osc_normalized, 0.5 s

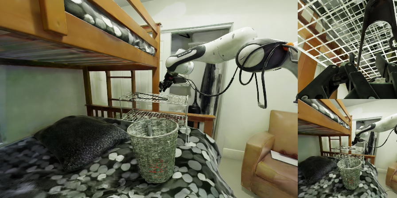R 856 35 434, 54 12 -83, -25 97 -2, 40. Camera 40 575 558, 87 -45 -20, -46 -89 0

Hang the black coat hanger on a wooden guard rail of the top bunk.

[0.001, 0.002, 0.003, 0.000, 0.000, 0.000, 0.11]
